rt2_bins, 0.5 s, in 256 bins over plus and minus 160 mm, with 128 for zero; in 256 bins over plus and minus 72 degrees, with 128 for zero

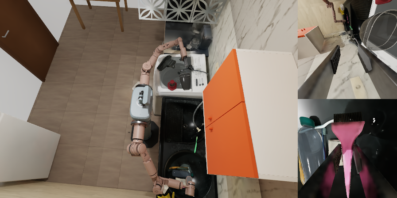R 520 -661 -55, 11 -17 -98, 1 -98 17, 25. L 437 577 291, 28 -93 -22, 9 25 -96, 39. Camera 112 -526 1826, -4 39 -92, 100 9 0

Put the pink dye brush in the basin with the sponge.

0 128 124 88 128 128 128 124 128 128 128 128 128 128 131
